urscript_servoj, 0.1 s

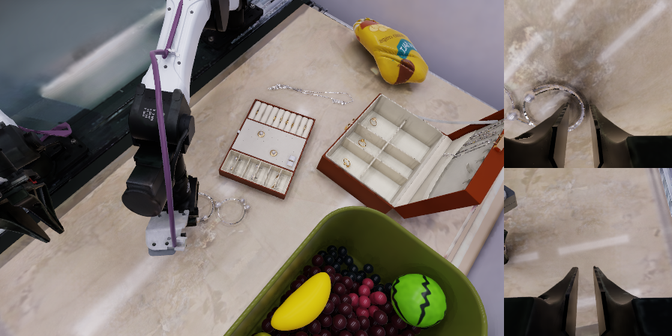R joints -10 33 34 -35 -1 0, 224 -340 167, 81 -13 -57, -17 -99 -2, 16. L joints -60 151 139 -59 -5 -13, 293 -164 16, 24 -23 -94, -71 -71 -1, 23. Camera 529 -248 645, -28 35 -89, 76 65 2
servoj([-0.1807, 0.5806, 0.5975, -0.6118, -0.0167, 0.0063]) # right
rq_move(207) # right
servoj([-1.0396, 2.6338, 2.4217, -1.0225, -0.0898, -0.2255]) # left
rq_move(189) # left

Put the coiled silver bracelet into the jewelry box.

servoj([-1.0478, 2.6471, 2.3979, -1.0176, -0.0922, -0.2244]) # left
rq_move(196) # left
